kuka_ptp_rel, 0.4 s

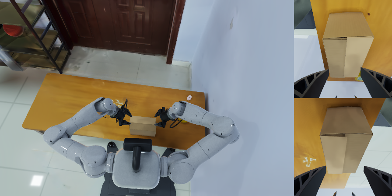R joints 39 -41 -64 -114 -113 -6 -34, 346 -92 221, -2 57 -82, -100 -3 0, 60. L joints 30 -24 -21 -116 146 -37 56, 340 90 219, -1 -58 -82, 100 1 -1, 61. Camera -118 -35 1406, 48 1 -88, 6 -100 2

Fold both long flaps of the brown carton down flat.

R: PTP_REL {A1 4.89, A2 3.48, A3 -2.78, A4 -0.99, A5 -1.86, A6 -0.25, A7 -3.41}
R: GRIP(75.0)
L: PTP_REL {A1 -1.47, A2 2.49, A3 -0.74, A4 0.70, A5 -0.11, A6 1.86, A7 3.26}
L: GRIP(75.3)
